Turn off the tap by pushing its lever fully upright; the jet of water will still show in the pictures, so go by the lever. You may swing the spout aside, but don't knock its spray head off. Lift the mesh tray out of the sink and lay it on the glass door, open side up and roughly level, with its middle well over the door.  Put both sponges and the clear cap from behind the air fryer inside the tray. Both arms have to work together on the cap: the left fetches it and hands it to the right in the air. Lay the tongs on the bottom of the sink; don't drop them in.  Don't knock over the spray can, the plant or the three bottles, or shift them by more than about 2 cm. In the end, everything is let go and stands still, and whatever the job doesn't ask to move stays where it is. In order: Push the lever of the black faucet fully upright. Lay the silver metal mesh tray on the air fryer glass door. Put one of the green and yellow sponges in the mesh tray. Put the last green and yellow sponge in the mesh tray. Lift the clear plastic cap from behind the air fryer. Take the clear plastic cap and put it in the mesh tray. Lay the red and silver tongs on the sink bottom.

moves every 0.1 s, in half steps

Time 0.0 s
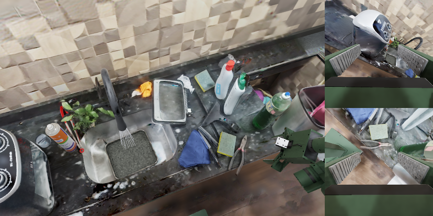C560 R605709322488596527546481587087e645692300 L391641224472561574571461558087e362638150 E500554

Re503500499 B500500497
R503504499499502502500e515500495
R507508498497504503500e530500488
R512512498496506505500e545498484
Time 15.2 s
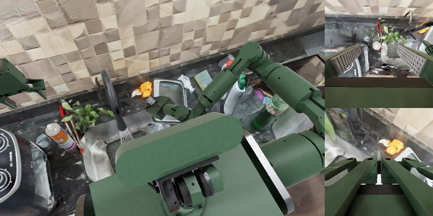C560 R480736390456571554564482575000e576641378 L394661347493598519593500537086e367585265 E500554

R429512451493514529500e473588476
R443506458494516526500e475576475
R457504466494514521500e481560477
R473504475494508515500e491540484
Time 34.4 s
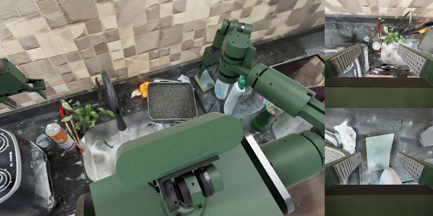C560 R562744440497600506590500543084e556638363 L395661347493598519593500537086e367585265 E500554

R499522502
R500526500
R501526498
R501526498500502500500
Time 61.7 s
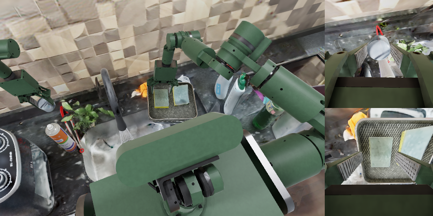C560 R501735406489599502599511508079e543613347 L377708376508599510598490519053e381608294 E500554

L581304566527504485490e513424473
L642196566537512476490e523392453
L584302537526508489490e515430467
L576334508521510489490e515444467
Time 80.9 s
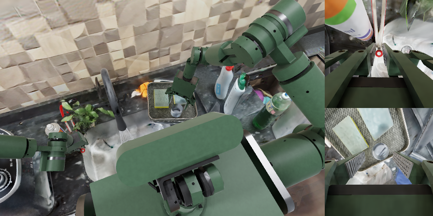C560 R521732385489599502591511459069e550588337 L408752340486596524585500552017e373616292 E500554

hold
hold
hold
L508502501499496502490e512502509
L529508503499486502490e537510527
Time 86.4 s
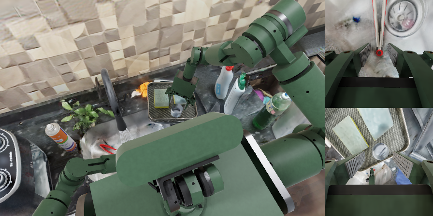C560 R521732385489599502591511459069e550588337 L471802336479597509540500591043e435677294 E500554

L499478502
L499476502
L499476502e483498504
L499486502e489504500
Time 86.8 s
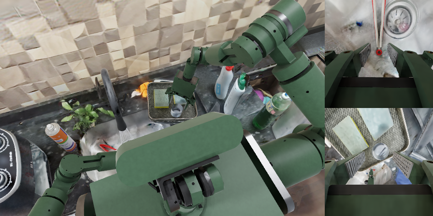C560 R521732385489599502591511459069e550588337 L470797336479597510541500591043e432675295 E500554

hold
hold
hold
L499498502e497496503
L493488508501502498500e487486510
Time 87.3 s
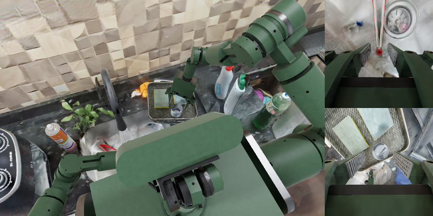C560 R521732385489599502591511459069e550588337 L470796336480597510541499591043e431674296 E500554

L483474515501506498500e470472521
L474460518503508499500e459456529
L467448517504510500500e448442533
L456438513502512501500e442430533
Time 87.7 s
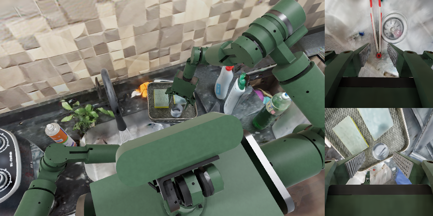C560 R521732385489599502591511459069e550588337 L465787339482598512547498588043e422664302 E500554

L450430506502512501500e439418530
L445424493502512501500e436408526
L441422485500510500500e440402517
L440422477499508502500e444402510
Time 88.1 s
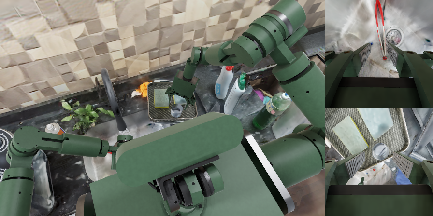C560 R521732385489599502591511459069e550588337 L453771336483598514554498584043e409645307 E500554

L443426471499506502500e452408502
L449434467499506502500e457416496
L456444470499506504500e469432492
L467458474e475448492
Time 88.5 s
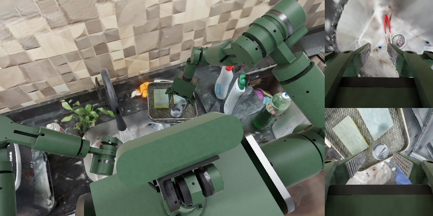C560 R521732385489599502591511459069e550588337 L444758328482597513558500581043e401629306 E500554

L480476486e485468494
L491490494e494486498
hold
hold
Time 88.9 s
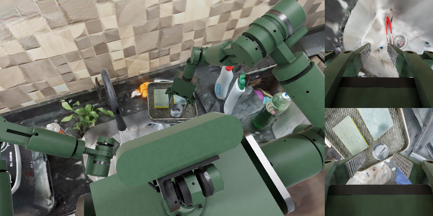C560 R521732385489599502591511459069e550588337 L442756327482597513558500581043e399626305 E500554

hold
hold
hold
hold
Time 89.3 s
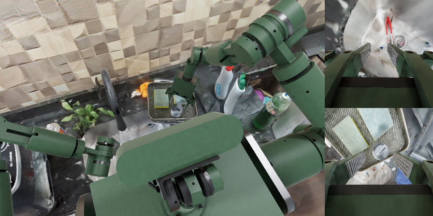C560 R521732385489599502591511459069e550588337 L442756327482597513558500581043e399626305 E500554

hold
hold
hold
hold
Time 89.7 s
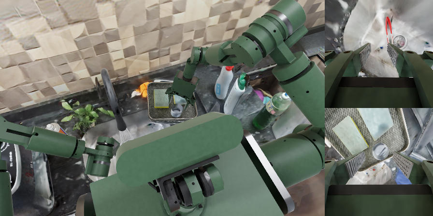C560 R521732385489599502591511459069e550588337 L442756327482597513558500581043e399626305 E500554

hold
hold
hold
hold
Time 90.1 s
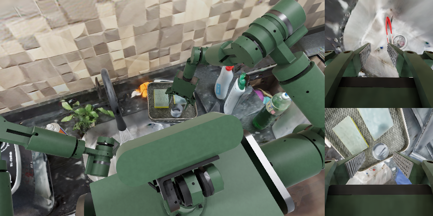C560 R521732385489599502591511459069e550588337 L442756327482597513558500581043e399626305 E500554

done
